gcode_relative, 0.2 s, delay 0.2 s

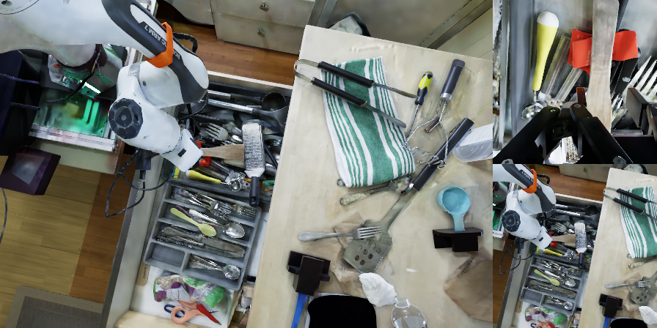R 364 -199 -80, 24 3 -97, -16 99 -1, 45. Camera 517 -305 750, -2 11 -99, 98 18 0

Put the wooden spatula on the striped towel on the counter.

G91 G1 X4.8 Y2.0 Z-15.3 A-0.1 B0.0 C0.5 S45.6
